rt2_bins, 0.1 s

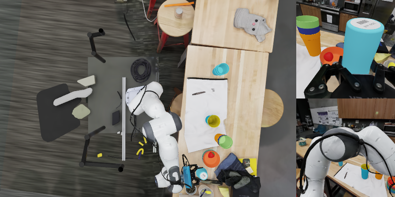R 384 -509 171, 93 7 -36, 11 -99 10, 72. Camera 54 -4 2015, -2 0 -100, 100 0 -2

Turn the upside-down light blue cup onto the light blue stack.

0 129 131 142 115 122 143 165
